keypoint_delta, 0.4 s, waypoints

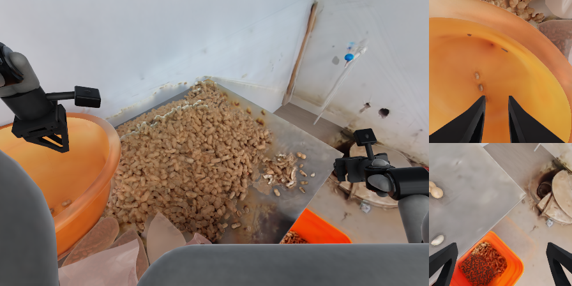R 424 528 409, 12 69 72, 98 -18 1, 89. L -324 324 308, 1 100 1, 45 0 -89, 22. Base. Camera 616, -1 72 69, 100 1 0

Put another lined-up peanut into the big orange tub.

R500500500500501500500500500 L630512479504500496520499512 B500500500
